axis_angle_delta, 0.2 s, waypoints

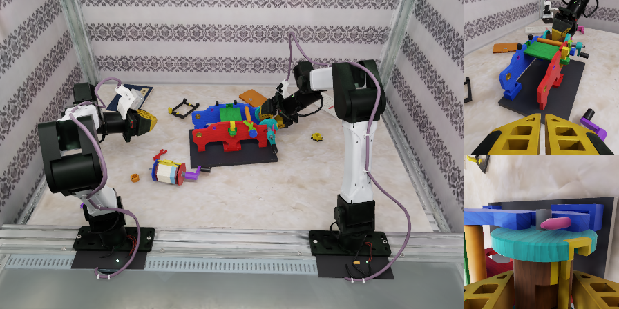R 410 -106 86, 15 71 -69, 10 -71 -70, 40. L 267 225 188, 49 -82 -30, -86 -51 0, 0. Camera -534 -14 820, 73 2 -69, 2 -100 0

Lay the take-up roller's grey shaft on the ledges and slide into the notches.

right position: -0.4 0.5 -0.3; rotation: -0.83 0.50 -0.25 2.4; gripper: 0.0
left position: 0.0 -0.1 0.1; rotation: -0.24 -0.81 -0.54 0.4
